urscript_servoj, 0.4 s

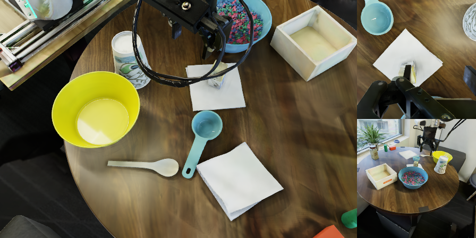R joints -1 11 2 -99 -5 112 -88, 627 -11 136, 2 -8 -100, -100 -1 -2, 73. Camera 881 -328 615, -30 33 -89, 74 67 0
servoj([-0.0142, 0.1971, 0.0283, -1.7235, -0.0879, 1.9492, -1.5443])
rq_move(42)

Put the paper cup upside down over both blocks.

servoj([-0.0482, 0.0318, -0.0090, -1.8983, -0.0297, 1.9351, -1.4051])
rq_move(0)
